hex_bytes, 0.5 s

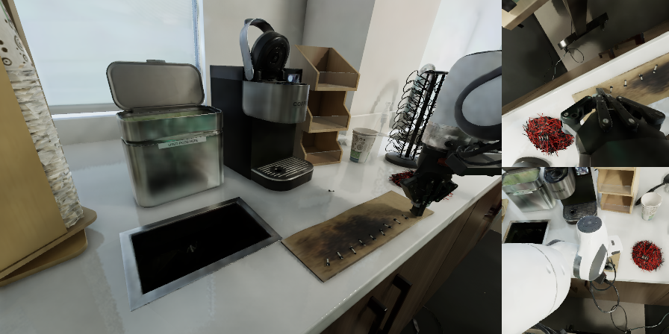R 423 308 448, 0 100 0, -100 0 -9, 3. Camera 331, 2 42 91, 100 -4 0

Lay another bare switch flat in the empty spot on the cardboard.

7F98047C18057F180EBEC
